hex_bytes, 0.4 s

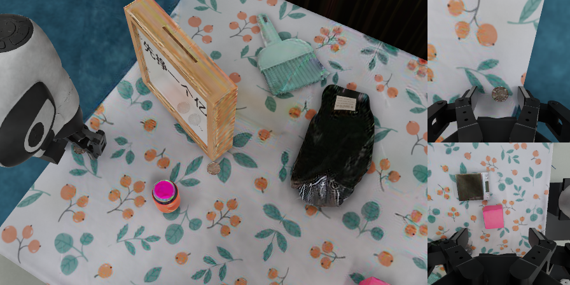R 292 479 6, -3 100 -1, -52 -3 -85, 85. L -252 759 327, -1 100 -2, -94 0 34, 55. Camera 779, -1 91 40, 100 1 0

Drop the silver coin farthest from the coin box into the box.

8008008008008008000017FD800806800800800597
